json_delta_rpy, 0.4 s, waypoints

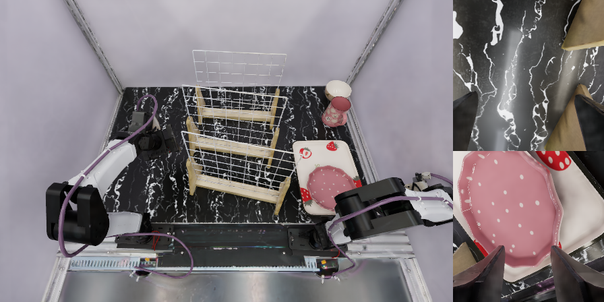R 129 -467 106, 64 10 -76, -57 -60 -56, 40. L 292 252 97, 52 -13 -84, 21 -94 27, 88. Camera -142 -5 854, 51 3 -86, 4 -100 -1

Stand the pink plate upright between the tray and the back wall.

{"right": {"position": {"x": -12.0, "y": 9.9, "z": -21.7}, "rotation": {"roll": 5.5, "pitch": -0.5, "yaw": -2.6}, "grip": 0.47}, "left": {"position": {"x": 0.1, "y": 0.0, "z": 0.1}}}
